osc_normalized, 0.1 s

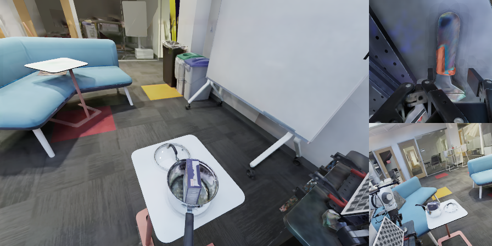R 89 213 172, -5 -28 -96, 49 83 -26, 48. Camera 222 643 537, 66 -49 -57, -53 -84 11

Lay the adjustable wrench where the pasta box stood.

[-0.001, -0.004, -0.010, 0.000, 0.000, 0.000, -0.13]
